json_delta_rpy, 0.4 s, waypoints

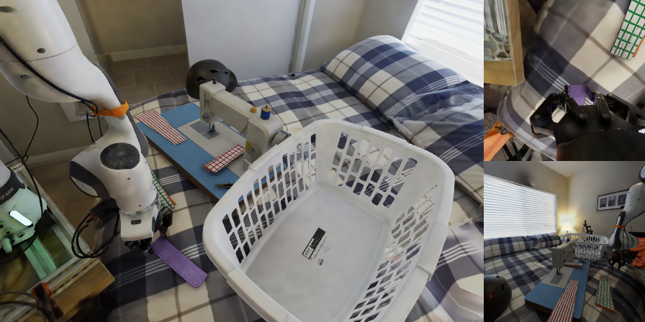R 212 -308 52, -1 1 -100, 99 12 -1, 47. Camera 91 -713 732, 55 45 -70, 65 -76 2

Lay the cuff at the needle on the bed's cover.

{"arm": {"position": {"x": 3.1, "y": -1.4, "z": -23.6}, "rotation": {"roll": -0.2, "pitch": -0.3, "yaw": -2.3}, "grip": 0.42}}
